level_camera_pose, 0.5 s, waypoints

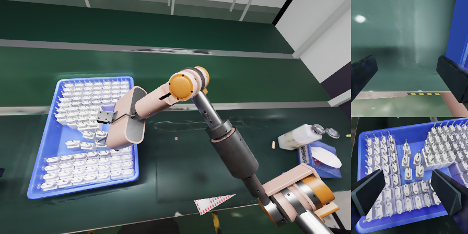R -155 404 169, -66 75 0, 0 0 100, 60. L -479 475 51, 3 100 3, 99 -3 14, 78. Camera 572, 11 86 49, 99 -13 0
R461601292434575500500500600060 L380619263503600503599497514078

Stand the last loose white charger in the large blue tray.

done
